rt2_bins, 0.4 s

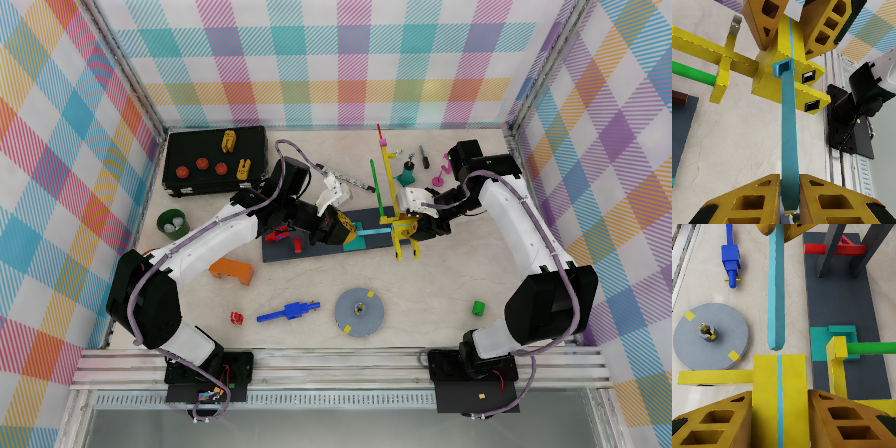R 252 -144 223, -4 71 -71, 99 12 7, 24. L 238 -27 225, -12 -89 -45, -89 -10 45, 8. Camera -163 1 960, 50 1 -87, -1 -100 -1

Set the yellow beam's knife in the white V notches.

0 128 128 128 128 128 128 255 128 126 128 128 128 128 255
